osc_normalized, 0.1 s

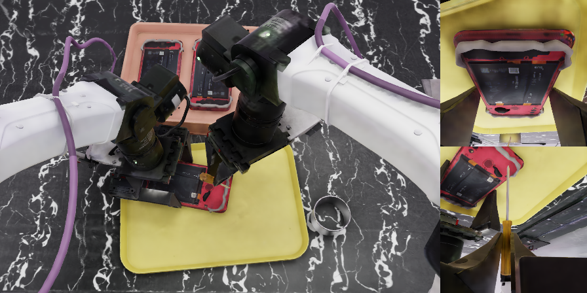R 233 -6 129, -11 14 -98, -83 -56 1, 10. L 265 67 16, -3 -10 -99, 98 -19 -1, 81. Camera -6 -7 710, 44 0 -90, 1 -100 0

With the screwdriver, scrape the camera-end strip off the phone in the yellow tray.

[0.018, 0.035, -0.034, 0.000, 0.000, 0.000, 1.00, 0.012, -0.007, 0.006, -0.008, 0.001, 0.004, -0.36]
